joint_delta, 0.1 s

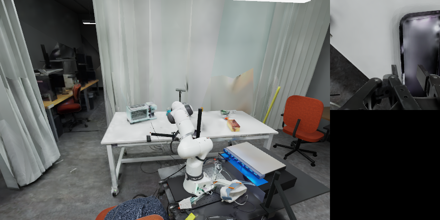R joints -82 54 -38 -78 30 135 107, 284 736 91, 19 16 -97, 75 62 25, 35. Camera -458 -783 926, 28 90 -34, 95 -30 0

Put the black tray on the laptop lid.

R498497502495501503493499
